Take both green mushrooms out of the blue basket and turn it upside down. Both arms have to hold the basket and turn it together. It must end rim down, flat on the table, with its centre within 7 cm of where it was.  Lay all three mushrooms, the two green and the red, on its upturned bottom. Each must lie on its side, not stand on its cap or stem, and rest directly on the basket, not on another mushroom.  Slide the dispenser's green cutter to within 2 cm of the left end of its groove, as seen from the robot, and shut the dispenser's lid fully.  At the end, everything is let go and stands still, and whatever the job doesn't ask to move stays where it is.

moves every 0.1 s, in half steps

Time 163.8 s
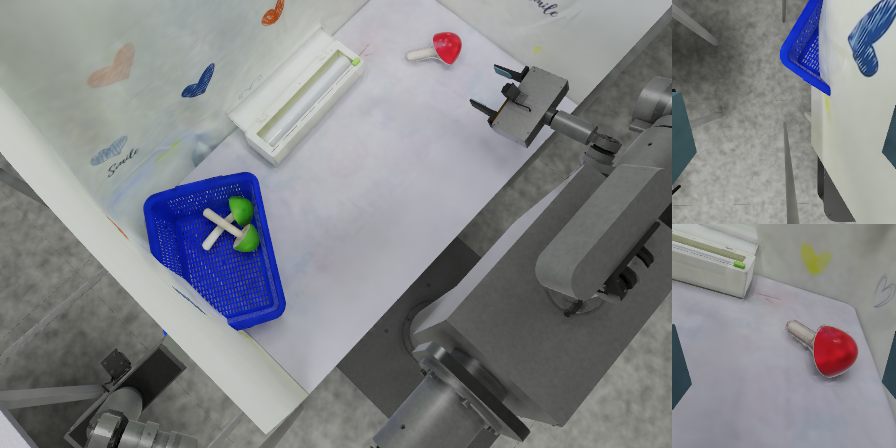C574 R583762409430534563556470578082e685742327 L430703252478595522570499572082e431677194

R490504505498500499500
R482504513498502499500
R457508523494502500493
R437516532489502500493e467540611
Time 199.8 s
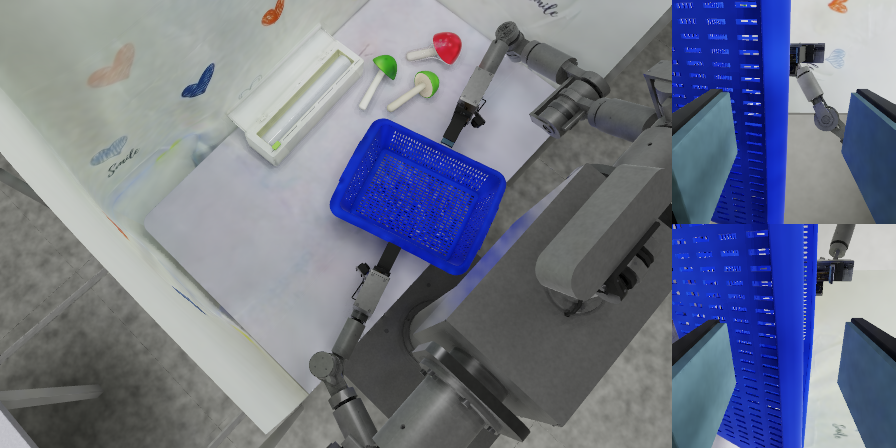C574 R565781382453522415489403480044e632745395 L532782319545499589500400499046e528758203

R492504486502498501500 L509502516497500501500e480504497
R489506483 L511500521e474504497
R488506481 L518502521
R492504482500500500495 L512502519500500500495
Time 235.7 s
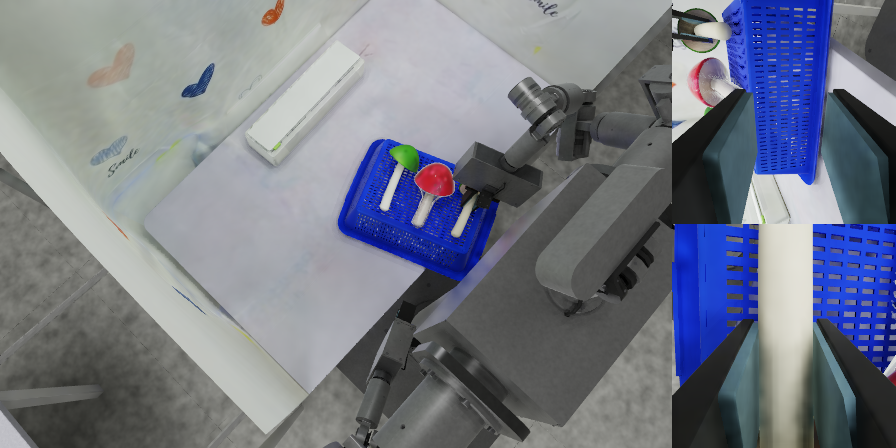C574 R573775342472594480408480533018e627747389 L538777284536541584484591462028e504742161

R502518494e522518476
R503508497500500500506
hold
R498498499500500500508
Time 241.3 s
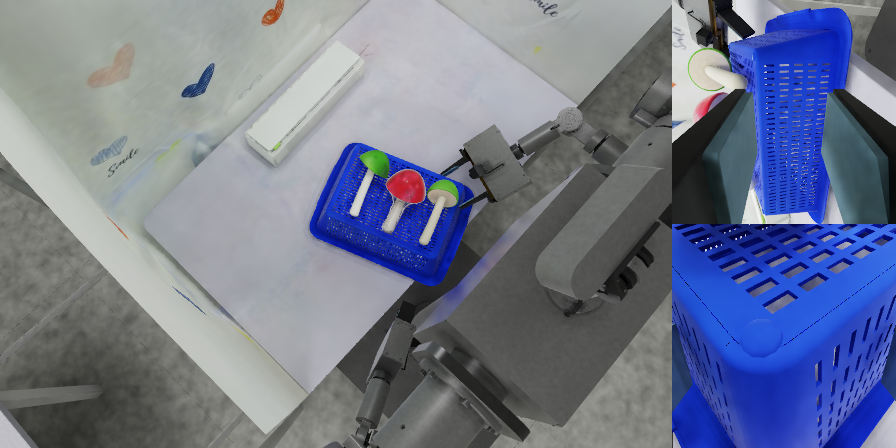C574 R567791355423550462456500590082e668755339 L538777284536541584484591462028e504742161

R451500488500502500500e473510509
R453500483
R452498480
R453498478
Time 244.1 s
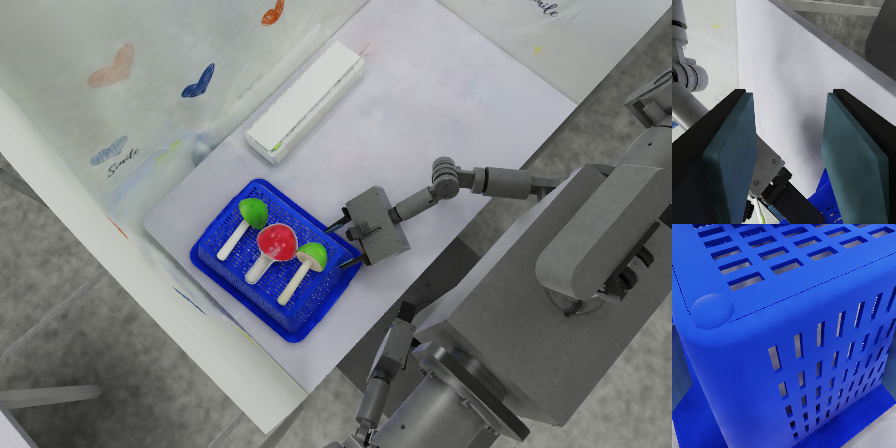C574 R498791319422553467462501592082e617757342 L538777284536541584484591462028e504742161

R447498493e449486539
R450500496
R450498496501500498500
R454498498
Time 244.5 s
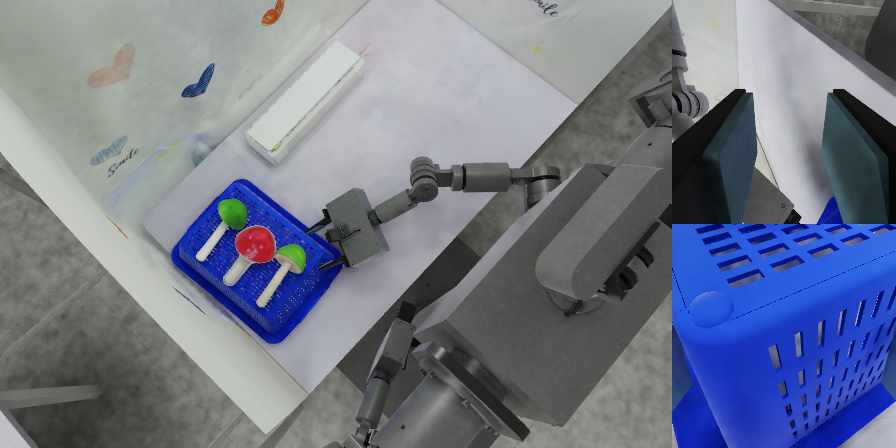C574 R487792319422554468462500593082e607753347 L538777284536541584484591462028e504742161

R456498498e455476535
R462500499500502500500e458476538
R468500501
R473500503
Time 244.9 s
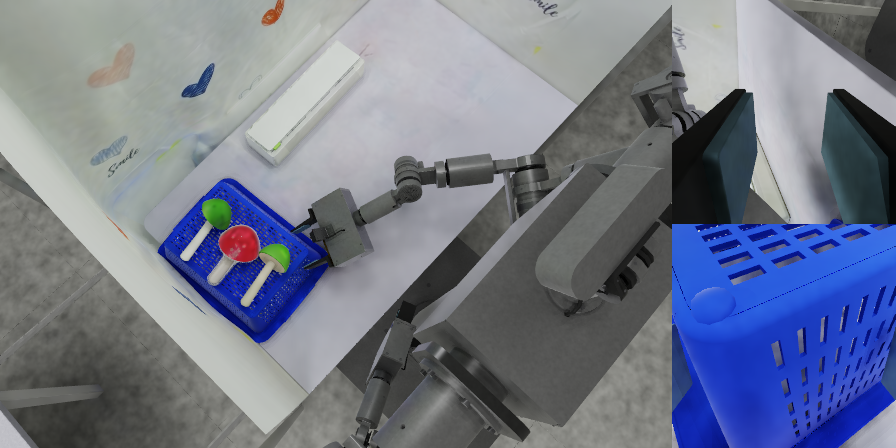C574 R479792319421554470464500593082e598749352 L538777284536541584484591462028e504742161

R477500500
R481500499e475480521
R485500499e478482526
R491502501
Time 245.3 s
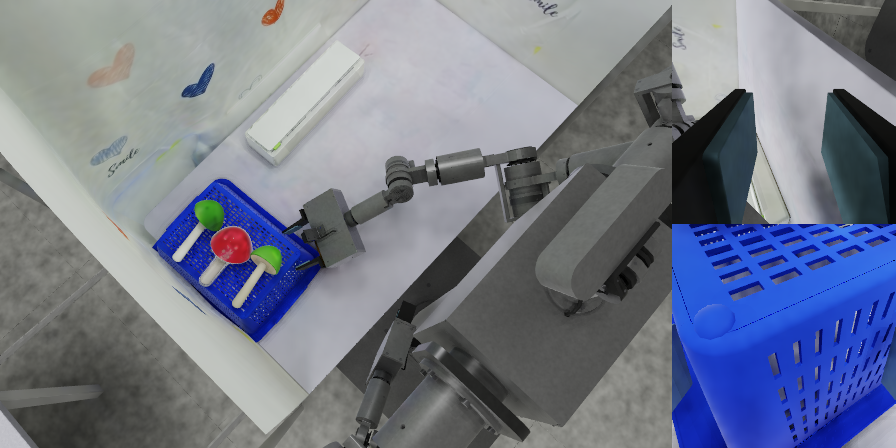C574 R475791318421553469464500593082e593745355 L538777284536541584484591462028e504742161

R493500502
hold
hold
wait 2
R507500503
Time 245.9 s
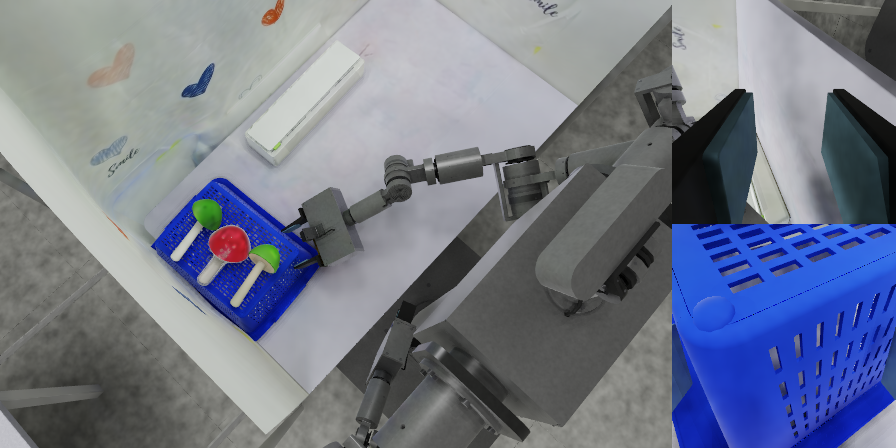C574 R475792319421554470464500593082e593745355 L538777284536541584484591462028e504742161

R513500505
R526502512
R537502516
R550500521e545520538
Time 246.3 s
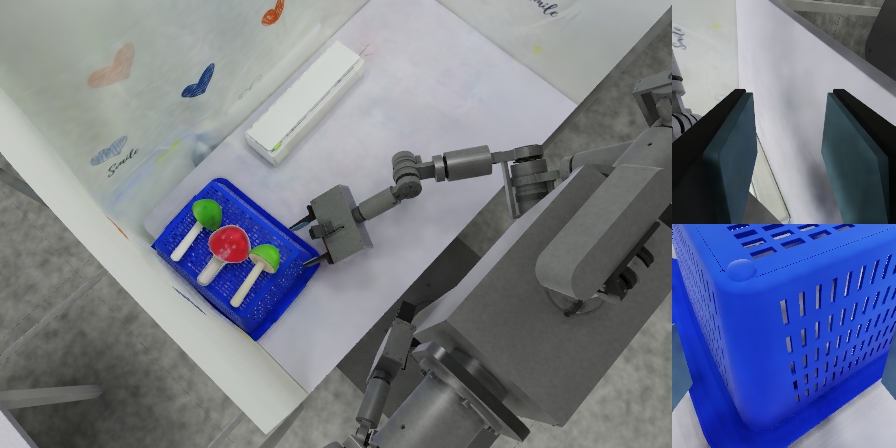C574 R481790321421553469463500593082e599748358 L538777284536541584484591462028e504742161

R557496524e552520543
R559492524
R559492524
R542494518
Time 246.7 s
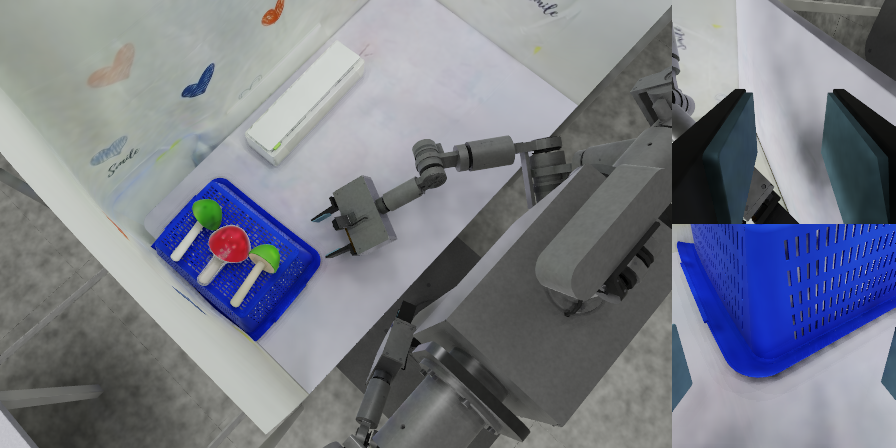C574 R493789325421553469463500593082e610753364 L538777284536541584484591462028e504742161

R526498512
R511500506
hold
hold
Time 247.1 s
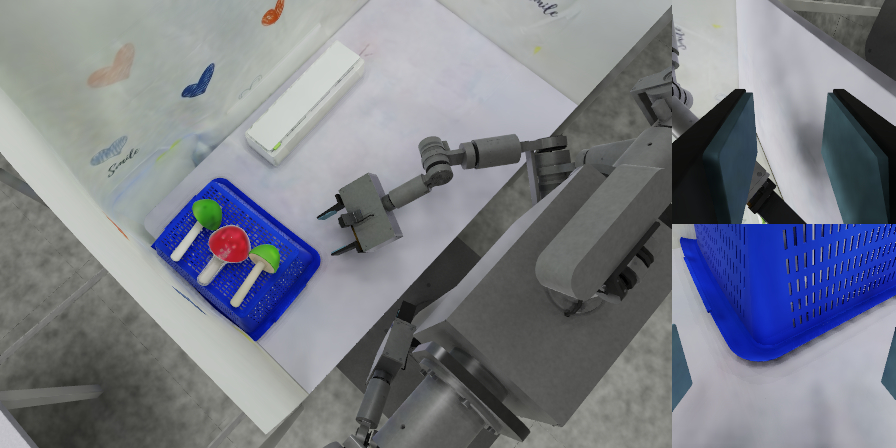C574 R495788326421553469463500593082e613753365 L538777284536541584484591462028e504742161

hold
hold
hold
hold
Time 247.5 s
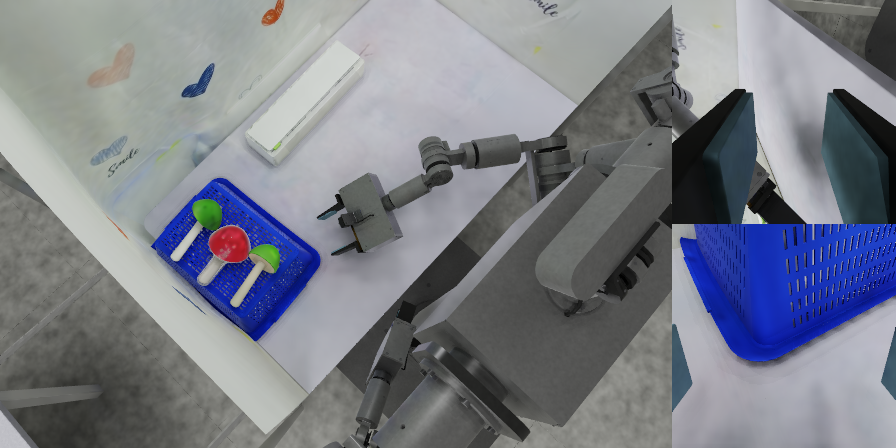C574 R495788326421553469463500593082e613753365 L538777284536541584484591462028e504742161

hold
hold
hold
hold
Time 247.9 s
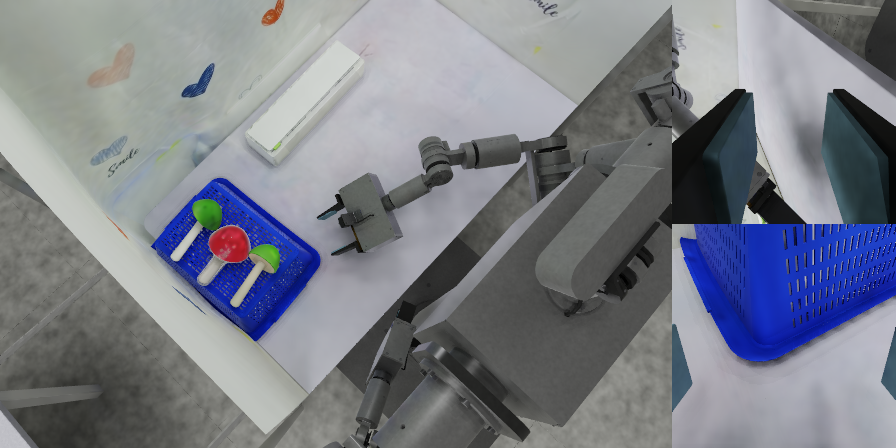C574 R495788326421553469463500593082e613753365 L538777284536541584484591462028e504742161

hold
hold
hold
hold
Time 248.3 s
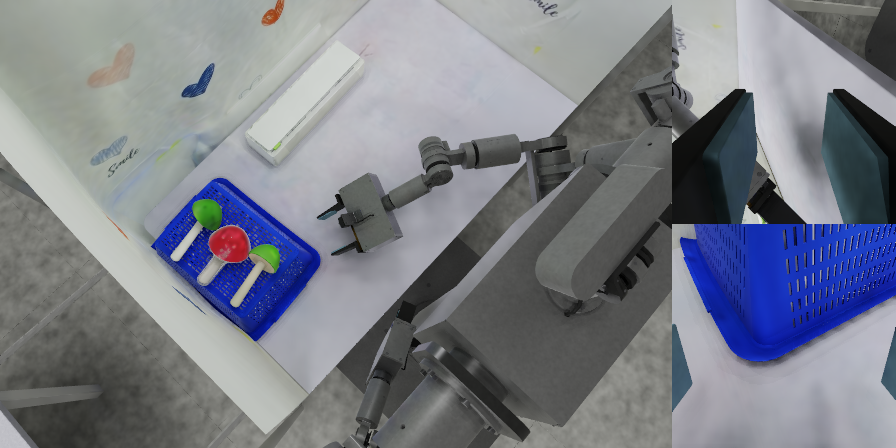C574 R495788326421553469463500593082e613753365 L538777284536541584484591462028e504742161

done
